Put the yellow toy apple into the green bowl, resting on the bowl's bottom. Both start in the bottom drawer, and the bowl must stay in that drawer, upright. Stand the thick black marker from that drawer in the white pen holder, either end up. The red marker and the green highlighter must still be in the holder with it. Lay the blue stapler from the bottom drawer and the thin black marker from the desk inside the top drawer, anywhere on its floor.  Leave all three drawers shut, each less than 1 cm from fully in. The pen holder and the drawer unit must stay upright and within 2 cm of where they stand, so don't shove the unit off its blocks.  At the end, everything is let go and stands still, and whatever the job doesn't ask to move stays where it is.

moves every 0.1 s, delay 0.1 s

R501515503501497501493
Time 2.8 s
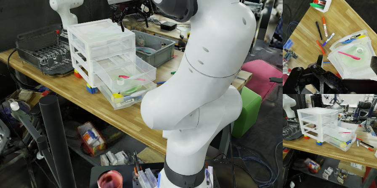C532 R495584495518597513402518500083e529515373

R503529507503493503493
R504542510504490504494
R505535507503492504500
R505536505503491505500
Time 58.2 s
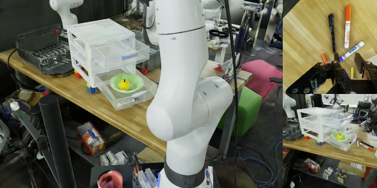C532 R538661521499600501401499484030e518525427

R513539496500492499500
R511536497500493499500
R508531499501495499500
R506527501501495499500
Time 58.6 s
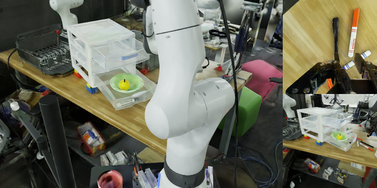C532 R541673519499600499402499478030e516530434

R505524503501496499500
R505520504501496499500
R505517505501497499500
R506514505502497499500
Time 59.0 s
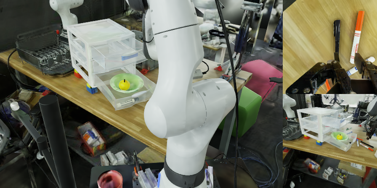C532 R541678518500600498403499477030e515532437

R505513505502497500500
R505512504502497500500
R505512504501497500500
R505510504501497499500
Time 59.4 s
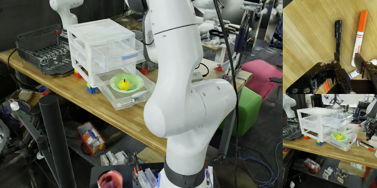C532 R542682518499600499403499476030e515534439

R504507505
R504505505
R503503505
R504502504
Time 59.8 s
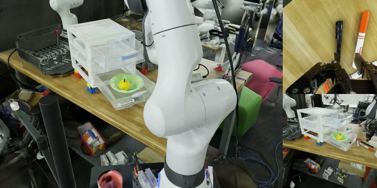C532 R542683518500600498403499475030e515535440

R504502504
R503502503
R502502502
R501501501
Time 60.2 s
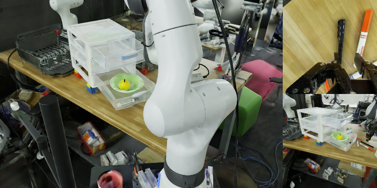C532 R543684519500600499404500473030e515535441

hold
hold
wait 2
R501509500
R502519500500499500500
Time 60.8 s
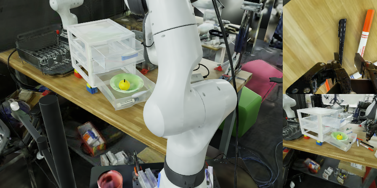C532 R543684519500600500404500473030e515536441

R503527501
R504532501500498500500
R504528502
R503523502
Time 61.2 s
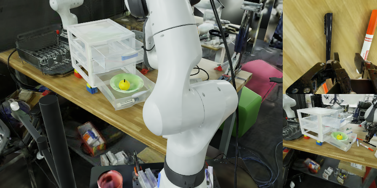C532 R543692519499600500404499472030e516540445

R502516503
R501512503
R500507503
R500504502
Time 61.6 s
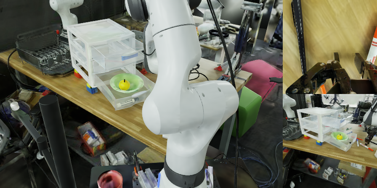C532 R544696519500600500404499472030e516543448

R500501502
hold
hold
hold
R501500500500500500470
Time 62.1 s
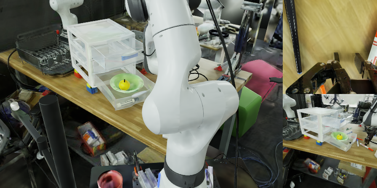C532 R544697520500600500404500471030e516544449

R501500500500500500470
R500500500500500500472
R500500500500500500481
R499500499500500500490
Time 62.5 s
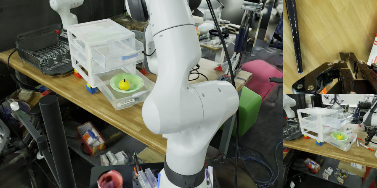C532 R544697520500600500404500471001e516544449

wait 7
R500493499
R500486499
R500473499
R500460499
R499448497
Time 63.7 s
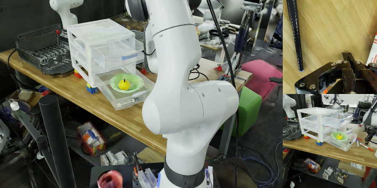C532 R545694522500600502404501471000e516542447

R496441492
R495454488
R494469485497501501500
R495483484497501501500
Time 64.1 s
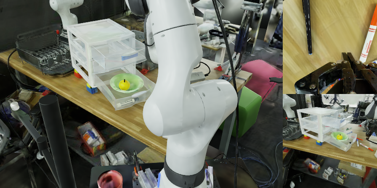C532 R544681524500600503405501470000e516536442

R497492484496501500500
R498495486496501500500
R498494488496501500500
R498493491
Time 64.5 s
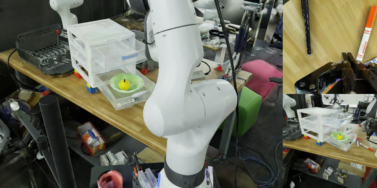C532 R544681521500600501404500471000e516534440

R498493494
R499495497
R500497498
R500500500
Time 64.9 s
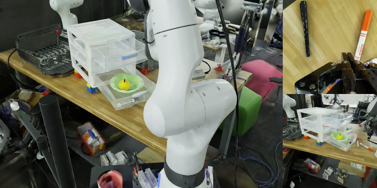C532 R544679519500600499404499471000e517533438

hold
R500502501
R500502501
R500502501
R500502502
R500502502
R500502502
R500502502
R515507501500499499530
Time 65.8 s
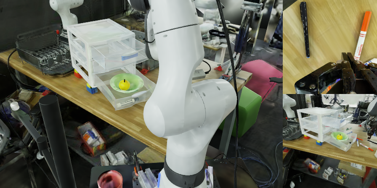C532 R544679519499600499404499471000e517533438

R529512500500499499530
R531512500501499499528
R540515501501499500519
R543516503502498500511
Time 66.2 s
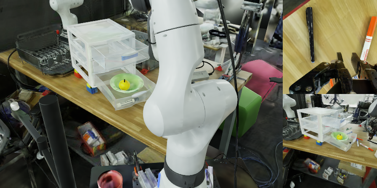C532 R551681517500600498404500471027e519534440

R535514506502498500500
R537517508503498500500
R538520509503498500500
R529517509503498500500
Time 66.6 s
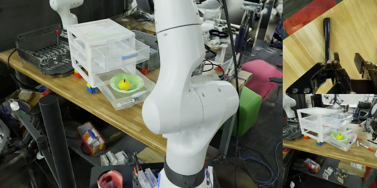C532 R561684516500600498405500470030e522536443

R524523509
R517528510503499500500
R510529511503499500500
R508529510
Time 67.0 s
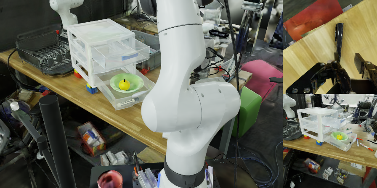C532 R567689516500600498405499470030e525539447

R506525510
R505521510
R505515510503499500500e510511510
R506510510503499500500e509508507
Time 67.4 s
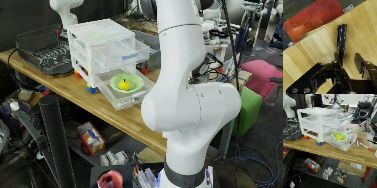C532 R567695516500600497405500469030e526543450

R506506510503500500500
R507504509
R506503508
R505504508
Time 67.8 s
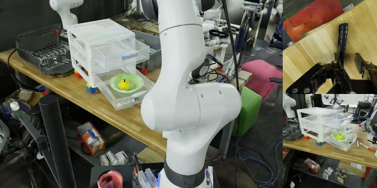C532 R567696516500600498405499470030e527544451

R505504506502499500470
R504504504501499500470
R502502502501500500473
R500501502501500500482
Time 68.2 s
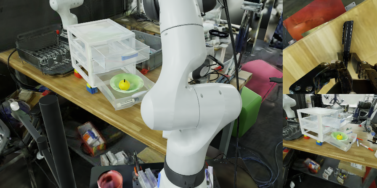C532 R568697518500600499405500469011e528544451

R498500501501500501489
R498500500500500501489
R498500500500500501489
hold
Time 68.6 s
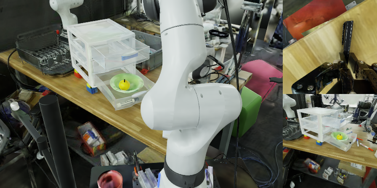C532 R568697518500600500405500469011e528545451

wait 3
R499493499
R499486499
R499473499
R499460498
R499447496
R498439494
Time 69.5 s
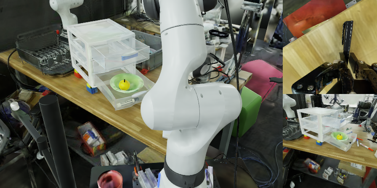C532 R569693520500600501405500468011e528543450

R496452490
R495467486
R495482483497502500490
R497491483497502499490
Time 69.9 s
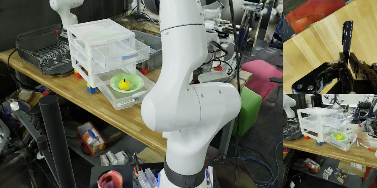C532 R569681522499600503405500468011e527537444

R498493485497501499490
R498493487497501499490
R498492489
R498492493
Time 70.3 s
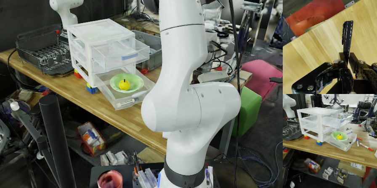C532 R568681519500600500405500468011e527535443

R498494496
R499497499
hold
R501502501
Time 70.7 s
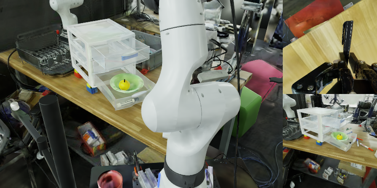C532 R568679518499600500405499469011e527534441

R501502501
R501502501
R501502502
R501502502
R501502502
R501502502
R501502502
R494480505501506500490
R486458507501511501490
R477437510501516503490
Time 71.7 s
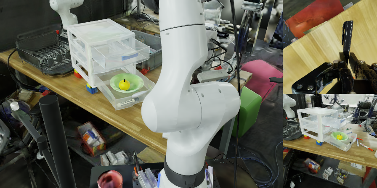C532 R568677518500600499404500471011e526533440

R470422511502518505490
R467420510503519506490
R467423507503520506490
R466431506503522506490
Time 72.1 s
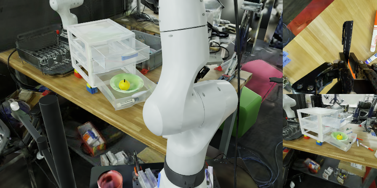C532 R560655523498600501400498491011e526525428

R465438506502523506490
R464444507502524506490
R463448509502524506490
R463452510502524506490
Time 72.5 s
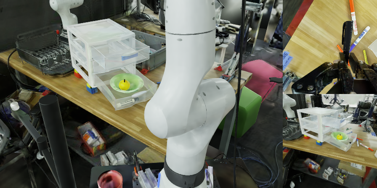C532 R550639526494600505401493515011e529520418

R463454510502525506490
R462456511502525506490
R461458511502525506490
R458460512502524506490
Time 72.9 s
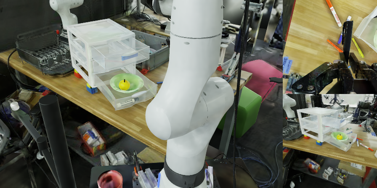C532 R539627529490599509409487539011e531517412

R455463513501524506490
R454467514501521505490
R453472514501519504490
R463479511501514503490
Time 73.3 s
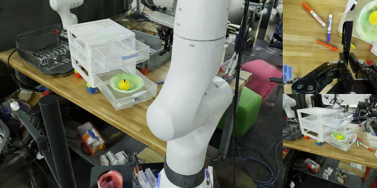C532 R526617533488598514421482558011e531517409

R462483511500512503490
R461485513500512503490
R462487513500510502490
R458491516500509502490
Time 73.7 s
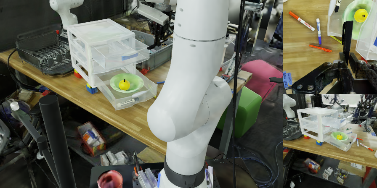C532 R516613536487598516429479567011e529517409

R455495518500508501490
R454498520500508501490
R451500522500508501490
R449501523500507501490
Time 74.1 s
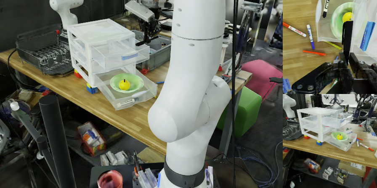C532 R503611539487598518434479572011e525518412

R448501524500507502490
R461501520500505502490
R461501520500505502490
R459501520500506502490
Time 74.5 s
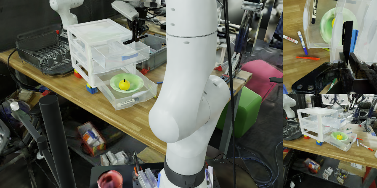C532 R492612543488598519438478575011e520519415

R452500521500507503490
R460500517500505503490e484511518
R458504518499505503490e482513520
R458507519499505503490
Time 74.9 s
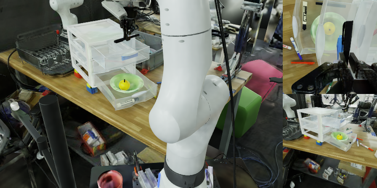C532 R480612547488597520443477579011e515522419

R463507519499505502490
R467518519499504502490
R472529517499504502490
R479540516499503502490
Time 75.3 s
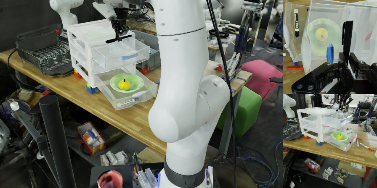C532 R472615550489597520446477581011e510525423

R484544516
R488535515
R491531514501501503490
R492526512502500503490
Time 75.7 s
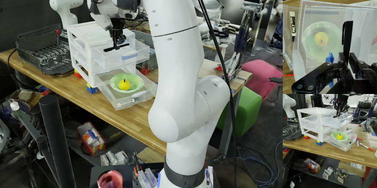C532 R470627552490598519447479582011e506529428

R492522510502500504490
R492517508501499504490
R493516506501499504490
R493514506501498503490
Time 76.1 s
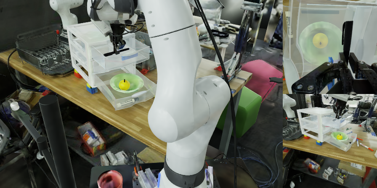C532 R469632553490598519448478583011e504531430

R494514505502498503490
R494514505502498503490
R494514504501499504490
R494514503501499504490
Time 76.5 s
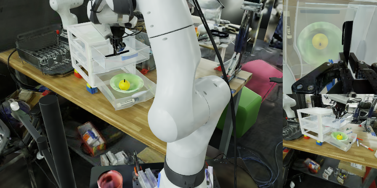C532 R469635553490598520448478583011e503532431

R495513503501499503490
R495510503501498503490
R494507503501498503490
R494505503501498504490
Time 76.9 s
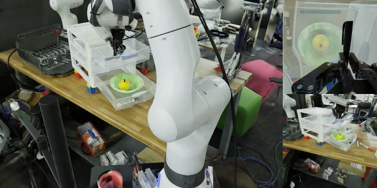C532 R469638553490598519448479583011e503533432

R494503504502499504490
R495503504502499504490
R495503503501499503490
R496503502
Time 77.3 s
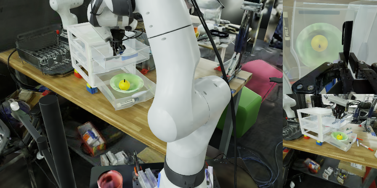C532 R468638554488597520448477582011e503533432

R498503501
R498501501
hold
hold
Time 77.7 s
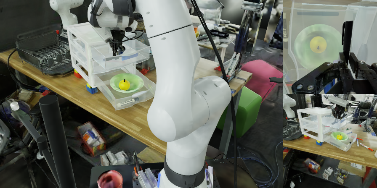C532 R468639554487597520448476582011e503533432

hold
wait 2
R500499500500500500514
R500499500500500500512
R500499500500500500512
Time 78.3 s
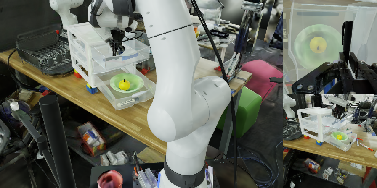C532 R468639554487597520448476582014e503533432

R500499500500500500505
hold
hold
hold
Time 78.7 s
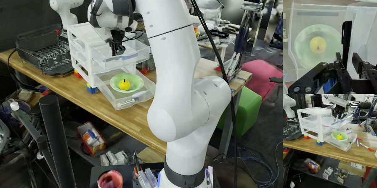C532 R468639554487597520448476582023e503533432

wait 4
R501475499
R502452498
R505433494
R509423487
R519441474
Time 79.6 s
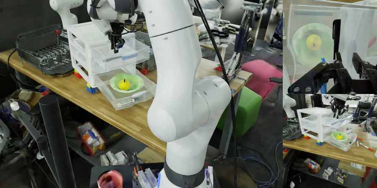C532 R467624556485596522447474581023e506530429

R527463464498501498500
R533484457498502498500
R537498451497502498500
R538503448498502498500
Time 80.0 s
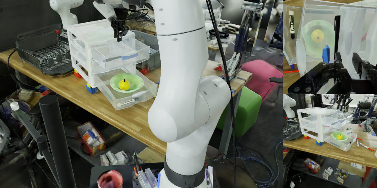C532 R474613549485597521447474581023e513523421

R537502447
R528502456
R526502456
R527502456
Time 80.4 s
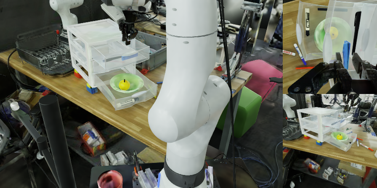C532 R484613538486597520447476581023e521518412

R530504454
R528514457
R525524460
R517536470
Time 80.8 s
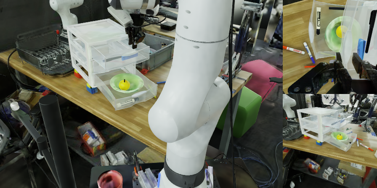C532 R492616529487597520447476581023e528516406

R511544479
R502538493
R495529505
R488518518
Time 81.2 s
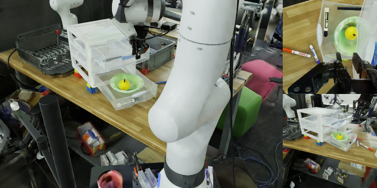C532 R494626525486597521448475582023e528516405

R482511528
R477507538
R474506545
R479507536
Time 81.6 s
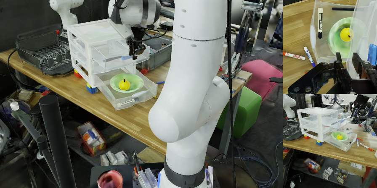C532 R489627531485596522449474582023e524517410

R478507537498499498500
R477507539497499498500
R481506532497499498500
R479506536498500498500
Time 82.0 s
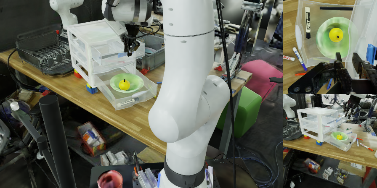C532 R482627542485596522448474581023e516521418

R478507537
R482507531e483520530
R483507530e485520529
R485507528497500499500
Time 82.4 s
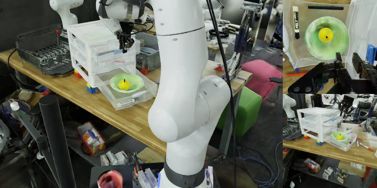C532 R477627550486596523448473581023e510526424

R487506526497501499500
R490505520497501499500
R491506518
R492505515
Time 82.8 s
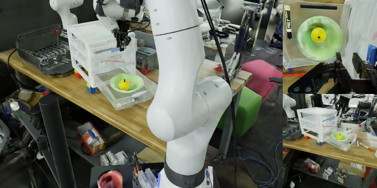C532 R474627555486597522447474581023e508529429

R493505514
R493505513
R493505513
R493505512
